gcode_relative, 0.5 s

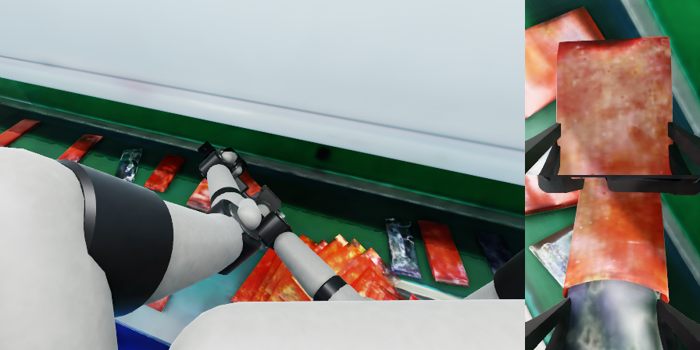R 545 80 104, 76 20 -61, 54 -72 44, 69. L 667 162 103, 64 -1 -77, 51 -74 43, 78. Base. Camera 65 60 720, 70 0 -72, -1 -100 0

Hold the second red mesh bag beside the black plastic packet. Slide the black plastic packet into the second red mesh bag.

T1 G91 G1 X0.6 Y-0.2 Z7.2 A0.9 B-0.9 C-0.2 S90.0
T2 G91 G1 X-2.9 Y-2.0 Z-3.4 A0.3 B0.3 C0.0 S37.5
